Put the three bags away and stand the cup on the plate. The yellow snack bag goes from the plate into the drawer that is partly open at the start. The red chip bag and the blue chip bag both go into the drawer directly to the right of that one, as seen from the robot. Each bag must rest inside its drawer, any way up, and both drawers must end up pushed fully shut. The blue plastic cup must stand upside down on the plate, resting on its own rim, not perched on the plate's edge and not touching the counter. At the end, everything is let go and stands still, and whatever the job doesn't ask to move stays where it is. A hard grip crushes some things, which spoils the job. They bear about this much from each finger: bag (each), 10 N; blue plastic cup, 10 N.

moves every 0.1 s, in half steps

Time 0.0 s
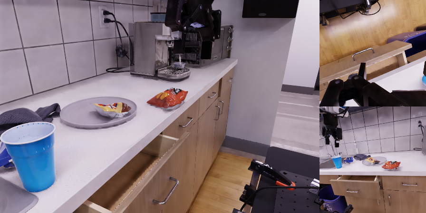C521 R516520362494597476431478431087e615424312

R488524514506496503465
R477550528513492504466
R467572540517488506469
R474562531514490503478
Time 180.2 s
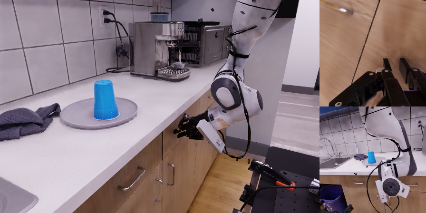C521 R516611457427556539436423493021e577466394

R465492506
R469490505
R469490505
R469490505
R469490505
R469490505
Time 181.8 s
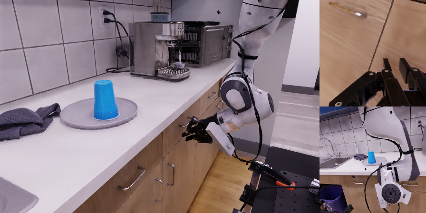C521 R526612453428558539436423496021e579463393

R572448445501496504500
R576418440501496504540
R577394436501496504540
R572364436501496504540
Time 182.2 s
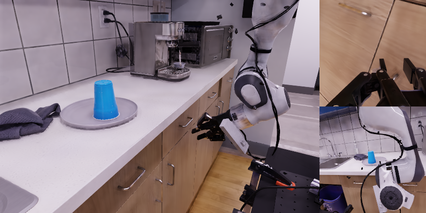C521 R535607449429558539436424496033e583458391

R566342439500496506540
R543370447500498506540
R532364450498498507537
R525362448497498506528
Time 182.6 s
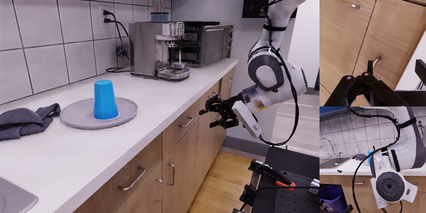C521 R542588447428557540436423494071e587443378

R521394452497496506520
R519426456497498503512
R518460458
R516484459494498500500
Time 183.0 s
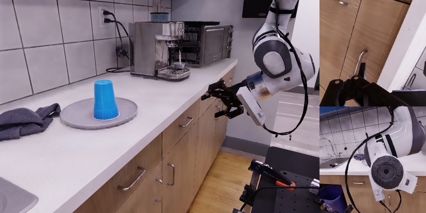C521 R542577446427555540437422493087e588436370

R515494463494498500500
R515496466494498500500
R515492475
R510490485
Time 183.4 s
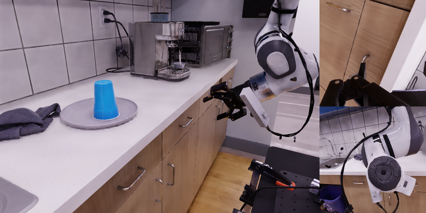C521 R544578442427557538437423494087e589435369

R506490494
R501492499
hold
hold
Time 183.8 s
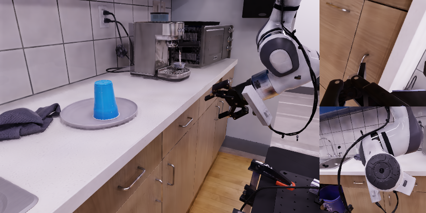C521 R544576441427556538437422494087e589434367

R497504503
R497504503
R497504503
R497504503
R497504503
R497504503
R497504503
R497504503
R497504503
R497504503
R497502503
R497502503
hold
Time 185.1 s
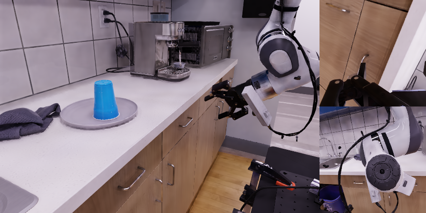C521 R544577441427556538437422495087e589434367

hold
hold
hold
hold
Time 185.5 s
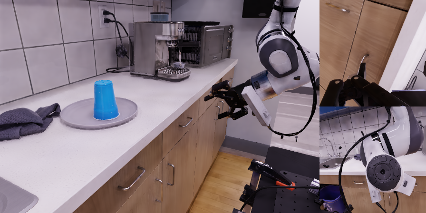C521 R544577441427556538437422495087e589434368

hold
hold
hold
hold
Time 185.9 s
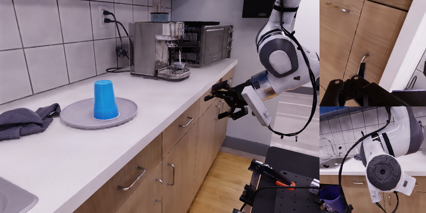C521 R544577441427556538437422495087e589434368

hold
hold
hold
hold
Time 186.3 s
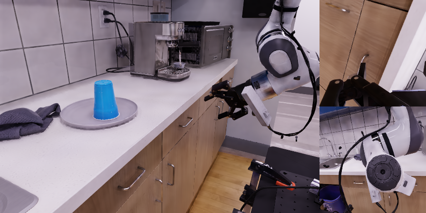C521 R544577441427556538437422495087e589434368

done
